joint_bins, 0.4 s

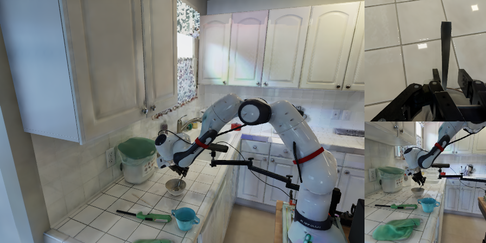R joints -11 38 9 -95 -46 119 -57, 647 -158 91, -9 -56 -82, -99 15 1, 32. Camera 191 859 736, 39 -88 -27, -91 -41 0

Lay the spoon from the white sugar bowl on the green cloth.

126 132 125 127 125 134 129 84
